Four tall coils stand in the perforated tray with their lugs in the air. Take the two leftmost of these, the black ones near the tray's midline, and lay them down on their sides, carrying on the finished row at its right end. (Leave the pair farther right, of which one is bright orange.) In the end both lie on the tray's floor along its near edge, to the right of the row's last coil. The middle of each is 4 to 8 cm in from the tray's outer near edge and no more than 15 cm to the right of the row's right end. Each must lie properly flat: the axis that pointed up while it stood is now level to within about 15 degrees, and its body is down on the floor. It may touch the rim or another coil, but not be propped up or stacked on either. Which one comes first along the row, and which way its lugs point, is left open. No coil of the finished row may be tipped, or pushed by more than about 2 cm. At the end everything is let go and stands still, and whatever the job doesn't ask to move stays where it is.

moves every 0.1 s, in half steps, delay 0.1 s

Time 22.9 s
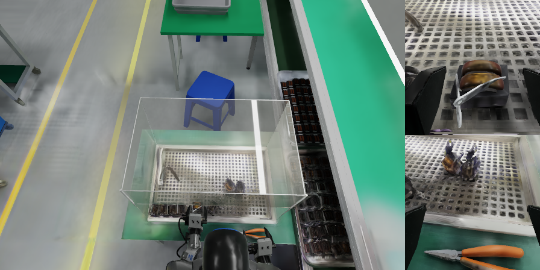C560 R551759289487532594599502513082e558727204 L495776316504527596600501495062e472752232

L496430455499500498520
L494440449502500499512
L494450449
L497468469
L498480489
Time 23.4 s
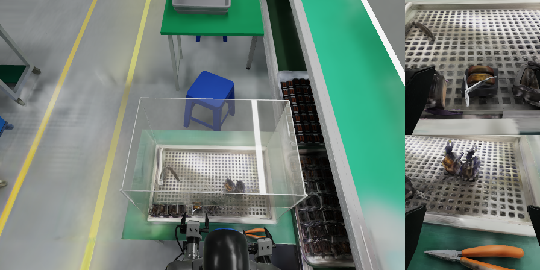C560 R551759289487532594599502513082e558727204 L494765305505528596600500495081e469747223

L500490500
L498496501
hold
hold
hold
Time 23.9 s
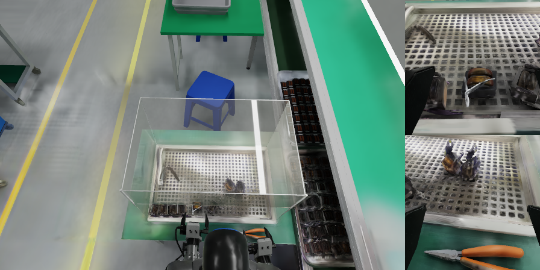C560 R551759289487532594599502513082e558727204 L494763305505527596600500495081e468746222

hold
hold
hold
hold
hold
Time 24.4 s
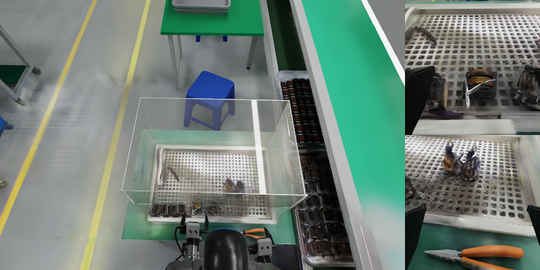C560 R551759289487532594599502513082e558727204 L494763305505526596600500495081e468746222

hold
hold
hold
hold
hold
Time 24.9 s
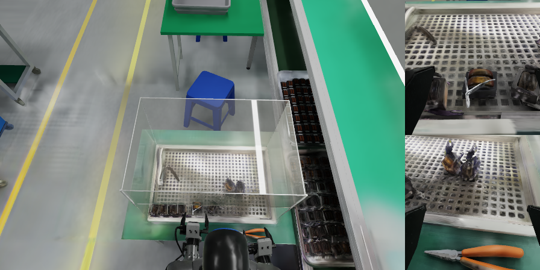C560 R551759289487532594599502513082e558727204 L494763305505527596600500495081e468746222

done
